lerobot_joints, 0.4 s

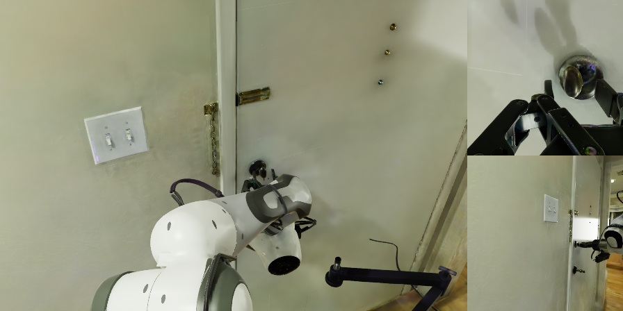R joints 7 26 -42 -108 154 138 -146, 710 -384 383, 96 -27 -10, 26 96 -5, 46. Camera -130 -3 1146, 75 -26 -60, -33 -94 0
{"j1.pos": 6.5, "j2.pos": 26.2, "j3.pos": -41.9, "j4.pos": -107.8, "j5.pos": 153.9, "j6.pos": 138.3, "j7.pos": -145.6, "grip.pos": 55}

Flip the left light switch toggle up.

{"j1.pos": 9.2, "j2.pos": 15.9, "j3.pos": -39.8, "j4.pos": -110.9, "j5.pos": 142.8, "j6.pos": 155.9, "j7.pos": -130.2, "grip.pos": 55}
